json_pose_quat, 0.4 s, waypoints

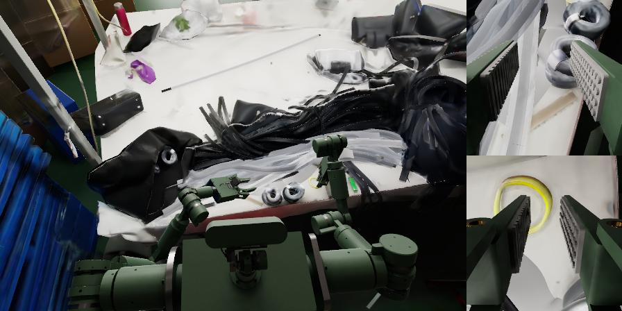R 468 -419 53, 0 0 -100, -98 21 0, 24. L 422 -72 174, 36 -72 -60, -90 -44 -2, 41. Camera -124 30 1277, 54 -3 -84, -7 -100 -1
{"right": {"position": [0.468, -0.419, 0.053], "rotation": [0.000, 0.630, -0.777, 0.000], "gripper": 0.024}, "left": {"position": [0.422, -0.072, 0.174], "rotation": [0.230, 0.755, -0.478, 0.387], "gripper": 0.041}}

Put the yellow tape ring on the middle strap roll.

{"right": {"position": [0.467, -0.408, 0.027], "rotation": [0.002, 0.588, -0.809, -0.001]}, "left": {"rotation": [0.230, 0.755, -0.477, 0.387], "gripper": 0.042}}
